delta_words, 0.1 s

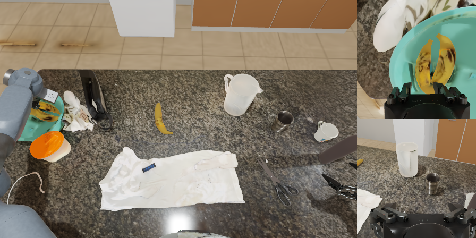R 493 651 185, -29 58 76, 94 1 35, 103. L -644 815 544, -43 85 31, -27 21 -94, 45. Camera 889, 0 87 49, 100 0 0

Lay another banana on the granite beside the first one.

L left 3 down 4 away 1 ccw 1 open 1
